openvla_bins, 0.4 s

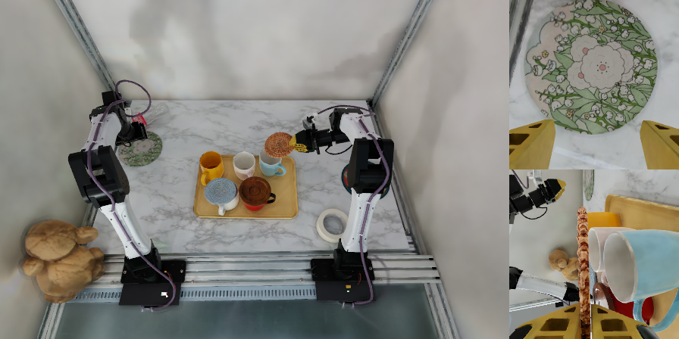R 130 -89 978, -96 17 23, 29 48 83, 5. L -456 -115 1052, -13 17 98, 94 -28 17, 56. Camera 951, 0 -52 -85

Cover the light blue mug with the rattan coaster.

128 128 128 129 128 128 0 128 127 127 129 128 128 156
